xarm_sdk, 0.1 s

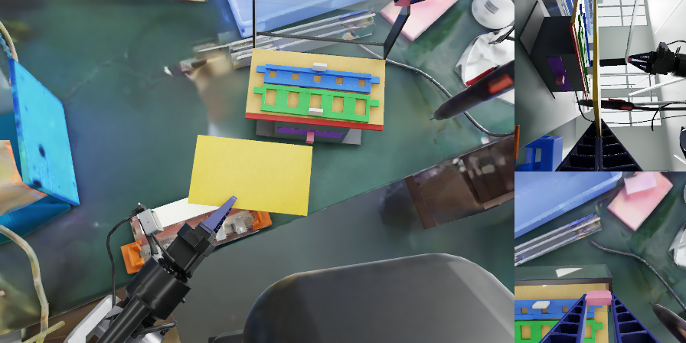R 565 -279 278, 31 -9 -95, -26 -96 0, 25. L 294 60 150, 71 -71 0, 0 0 100, 3. Camera 152 36 919, 24 -4 -97, -15 -99 0
right.set_servo_cartesian([565.0, -279.3, 277.5, 179.9, -18.9, -15.3])
right.set_gripper_position(202)
left.set_servo_cartesian([293.7, 60.1, 149.8, 89.8, 0.1, 45.0])
left.set_gripper_position(22)

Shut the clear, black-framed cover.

right.set_servo_cartesian([565.3, -279.7, 276.7, 179.7, -18.5, -15.3])
right.set_gripper_position(84)
left.set_gripper_position(0)
